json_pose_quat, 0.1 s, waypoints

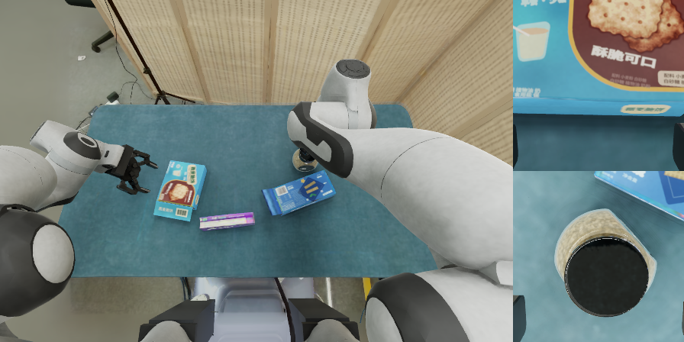R 609 -218 171, 0 1 -100, -71 70 0, 85. L 519 353 76, -8 -52 -85, -99 15 0, 85. Camera 239 -21 859, 37 0 -93, 0 -100 0
{"right": {"position": [0.609, -0.218, 0.171], "rotation": [0.003, -0.387, 0.922, 0.003], "gripper": 0.085}, "left": {"position": [0.519, 0.353, 0.076], "rotation": [0.210, 0.626, -0.730, 0.178], "gripper": 0.085}}

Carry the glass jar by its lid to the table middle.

{"right": {"position": [0.610, -0.213, 0.115], "rotation": [0.000, -0.315, 0.949, 0.000]}, "left": {"position": [0.519, 0.353, 0.077], "rotation": [0.211, 0.626, -0.730, 0.177]}}
